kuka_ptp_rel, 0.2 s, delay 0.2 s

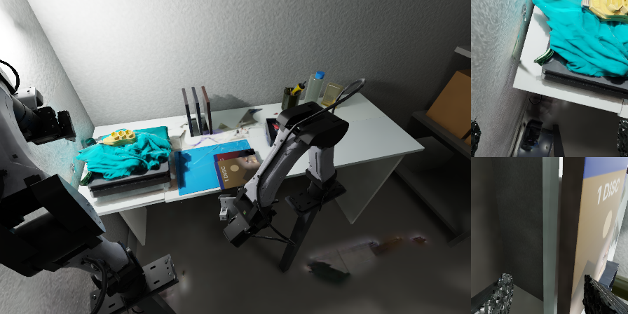R joints 96 113 54 -58 51 33, 110 -83 29, 80 -22 -55, 53 -14 83, 49. L joints 12 77 99 -84 6 10, 275 357 314, 48 1 -88, 1 -100 -1, 94. Camera -275 158 669, 62 -33 -72, -47 -88 0

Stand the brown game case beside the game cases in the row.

R: PTP_REL {A1 0.12, A2 0.32, A3 0.04, A4 -0.11, A5 0.38, A6 0.38}
R: GRIP(49.6)
